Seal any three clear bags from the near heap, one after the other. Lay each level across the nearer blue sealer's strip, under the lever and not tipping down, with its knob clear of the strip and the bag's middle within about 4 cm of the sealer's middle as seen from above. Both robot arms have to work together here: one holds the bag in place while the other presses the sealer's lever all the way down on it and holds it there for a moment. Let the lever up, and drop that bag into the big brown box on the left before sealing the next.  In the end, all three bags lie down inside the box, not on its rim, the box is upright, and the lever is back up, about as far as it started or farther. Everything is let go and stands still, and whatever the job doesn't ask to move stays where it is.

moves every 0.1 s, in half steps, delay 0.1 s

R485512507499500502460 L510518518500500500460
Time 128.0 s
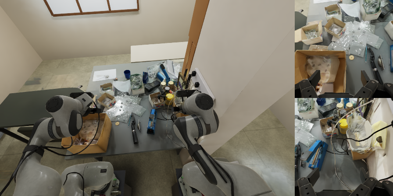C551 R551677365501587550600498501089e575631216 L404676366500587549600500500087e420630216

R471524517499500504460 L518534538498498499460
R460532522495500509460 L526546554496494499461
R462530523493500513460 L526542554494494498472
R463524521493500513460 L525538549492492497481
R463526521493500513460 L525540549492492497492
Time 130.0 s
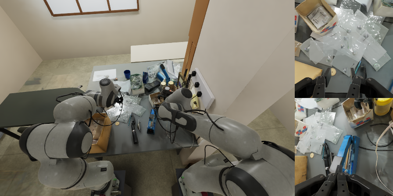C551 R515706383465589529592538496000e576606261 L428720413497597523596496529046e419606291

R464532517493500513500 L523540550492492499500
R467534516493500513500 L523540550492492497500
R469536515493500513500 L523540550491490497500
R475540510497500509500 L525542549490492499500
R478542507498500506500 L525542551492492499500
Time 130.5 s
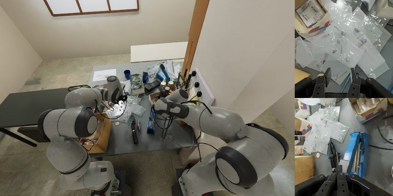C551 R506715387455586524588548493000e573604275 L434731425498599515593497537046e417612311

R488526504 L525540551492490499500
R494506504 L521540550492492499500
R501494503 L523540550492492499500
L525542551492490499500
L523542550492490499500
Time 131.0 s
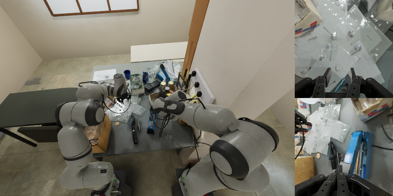C551 R504719388454585524587549493000e570604280 L441743437498600507589498545046e418623328

L522540552492492499500
L513522530496496499500
L512520525496496499500
L511520523496496499500
L515530531494496500500
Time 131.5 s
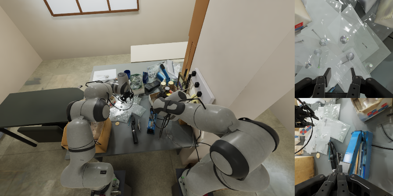C551 R504719388454585524587549493000e571604280 L445751446500600502587499550046e420634339

L510520520
L505510515
L505508510
L505518510
L507518511
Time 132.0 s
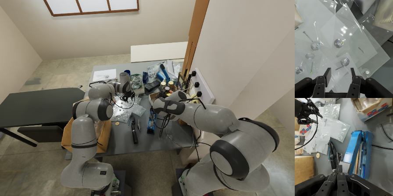C551 R504719388454585524587549493000e571604280 L447756450500600500586500551046e421642344

L504510512
L503510510500498500500
L503512510
L504512508
L502506505
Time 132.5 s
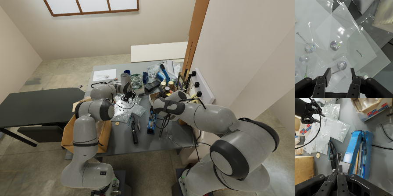C551 R504719388454585524587549493000e571604280 L448760453500600500586500552046e422645346

hold
hold
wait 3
L499506502
L499512502
L499512504
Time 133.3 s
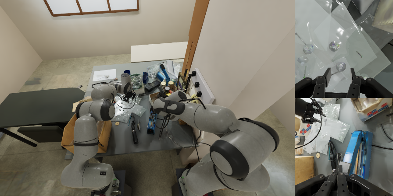C551 R504719388454585524587549493000e571604280 L448761453500600500586500552046e422646347

L499512504
L499512502
L499512502
L499512502
L499512502
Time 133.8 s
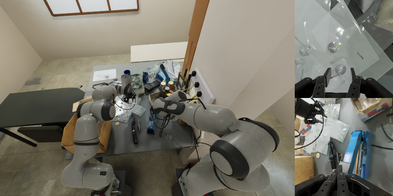C551 R504719388454585524587549493000e571604280 L448764453500600499586500552046e422648348

L499512502
L501510503
L499508502
L499508502
L499510502
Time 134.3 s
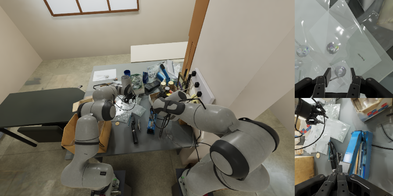C551 R504719388454585524587549493000e571604280 L448767453500600499586500552046e423649349

L499510502
L499508502
L499508502
L499512502
L500500500
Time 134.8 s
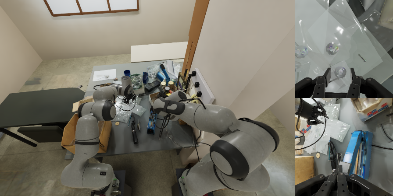C551 R504719388454585524587549493000e571604280 L448768453500600499586500552046e423650349

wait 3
L500498500500500500460
L500496500500500500460
L499498497500500500460
L499500497500500500467
L501500498500500500475
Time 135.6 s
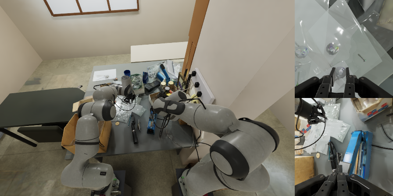C551 R504719388454585524587549493000e571604280 L448767453500600500586500552025e423650349

L500500500498500499475
L500500500498500499475
hold
hold
hold
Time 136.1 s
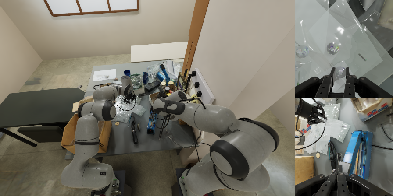C551 R504719388454585524587549493000e571604280 L448767453500600499586501552025e423649349

L503474499
L503448497
L503430484500496500490
L505434472500492500490
L513462451500490500490
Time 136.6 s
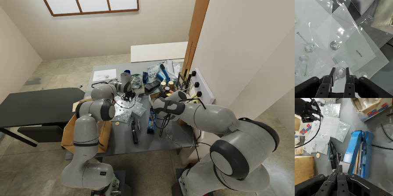C551 R504719388454585524587549493000e571604280 L449757452500600499585500553025e423644345

L519478441500488500490
L519490433502486501490
L517490434502486501490
L515490433500486500490
L517490434500488500490
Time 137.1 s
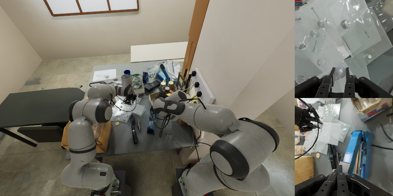C551 R504719388454585524587549493000e571604280 L453752437500600499578500563025e424631336

L517492434502488501490
L517492434502486501490
L517492434502486501490
L516490436502486501490
L519492434500488500490
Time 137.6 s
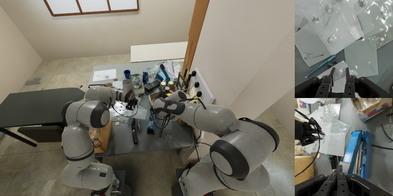C551 R504719388454585524587549493000e571604280 L458750420500600499569500572025e425622325

L521492435500488500490
L535494449502492501490
L549494456
L560498472
L560500485
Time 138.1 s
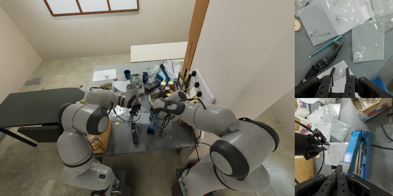C551 R504719388454585524587549493000e571604280 L468749406500600499565500576025e428616317

L533500497
L529502495
L529500495
L542500494
L527500497
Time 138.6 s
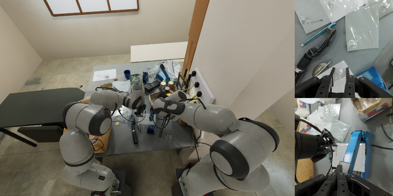C551 R504719388454585524587549493000e571604280 L480750404500600500565500576025e431617318

L513502500
L511504500
L518506496
L518504498
L511502500
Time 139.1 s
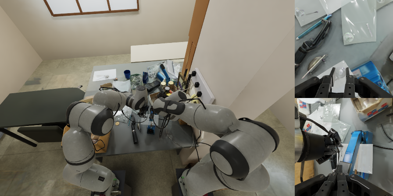C551 R504719388454585524587549493000e571604280 L485751403500600499565500576025e433618319

L511502500
L513504498
L513502498
L504502499
L499500502
